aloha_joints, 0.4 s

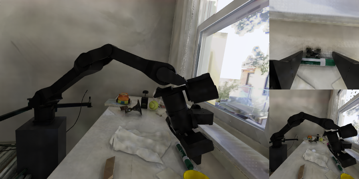R joints -36 145 127 -48 -10 -20, 486 -323 27, 42 -9 -90, -24 -97 -1, 69. Camera 217 -619 248, 27 95 -14, 96 -26 8
[-0.637, 2.532, 2.220, -0.845, -0.174, -0.353, 0.80]

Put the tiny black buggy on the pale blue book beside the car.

[-0.635, 2.555, 2.217, -0.820, -0.175, -0.347, 0.81]
